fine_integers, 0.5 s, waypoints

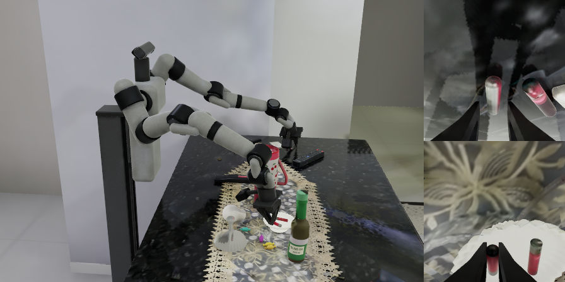R 502 -417 36, 19 7 -98, 40 90 14, 10. L 629 374 15, 22 37 -90, -94 33 -10, 24. Camera 438 -1755 800, -9 93 -34, 100 10 0
50169,-41687,3588,6304,29023,1608,951,62878,37429,1494,-15917,22067,2413,2378

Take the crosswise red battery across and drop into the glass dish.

50434,-41779,3734,6142,28885,1415,581,62938,37317,1480,-15753,22226,2374,2371
